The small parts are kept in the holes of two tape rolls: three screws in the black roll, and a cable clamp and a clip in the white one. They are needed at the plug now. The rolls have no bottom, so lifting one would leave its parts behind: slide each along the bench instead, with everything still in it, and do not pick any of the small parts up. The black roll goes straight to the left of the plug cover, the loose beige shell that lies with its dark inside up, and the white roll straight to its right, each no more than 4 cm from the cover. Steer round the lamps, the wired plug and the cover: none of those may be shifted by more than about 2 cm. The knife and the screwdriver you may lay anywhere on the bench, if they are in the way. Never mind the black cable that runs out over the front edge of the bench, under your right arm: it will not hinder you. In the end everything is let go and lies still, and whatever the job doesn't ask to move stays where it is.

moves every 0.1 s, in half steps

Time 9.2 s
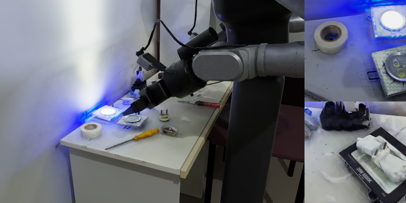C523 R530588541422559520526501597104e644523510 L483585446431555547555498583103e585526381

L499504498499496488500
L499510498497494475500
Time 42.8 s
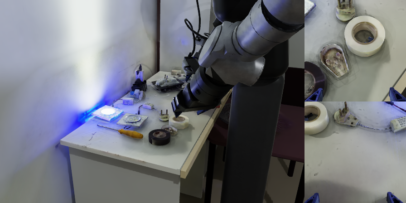C523 R536589508443567452435500576068e622505573 L522590444481569569596500527068e543495348

L501496487
L500498490
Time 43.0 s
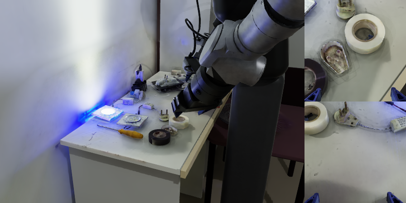C523 R536589508443567452435500576068e622505573 L522590443481570569596500527069e544494348

L499498496
hold
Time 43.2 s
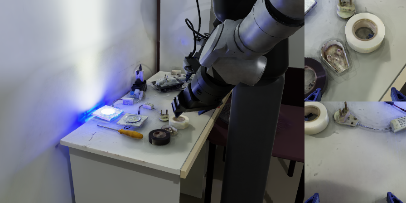C523 R536589508443567452435500576068e622505573 L522590442481570569596500527069e544493348

hold
hold
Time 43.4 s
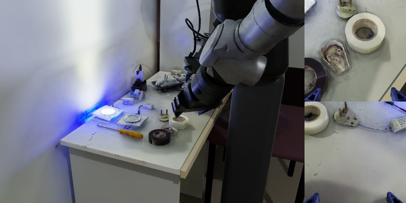C523 R536589508443567452435500576068e622505573 L522590442481570569596500527069e544493348

hold
hold
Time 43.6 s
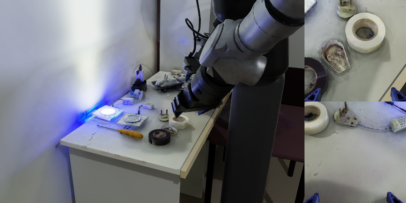C523 R536589508443567452435500576068e622505573 L522590442481570569596500527069e544493348

hold
hold
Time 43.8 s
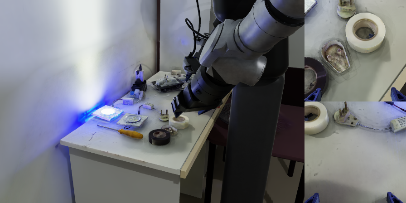C523 R536589508443567452435500576068e622505573 L522590442481570569596500527069e544493348

hold
hold
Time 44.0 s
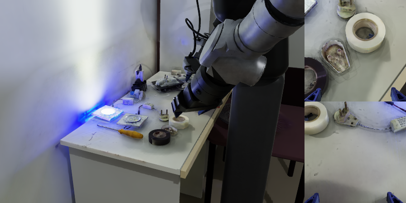C523 R536589508443567452435500576068e622505573 L522590442481570569596500527069e544493348

hold
hold
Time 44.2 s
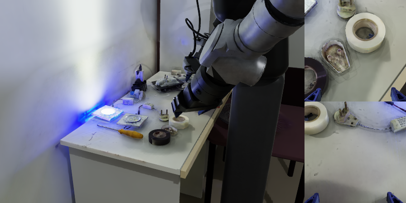C523 R536589508443567452435500576068e622505573 L522590442481570569596500527069e544493348

hold
hold
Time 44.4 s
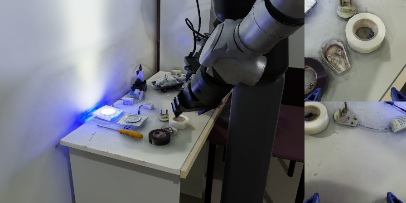C523 R536589508443567452435500576068e622505573 L522590442481570569596500527069e544493348

done
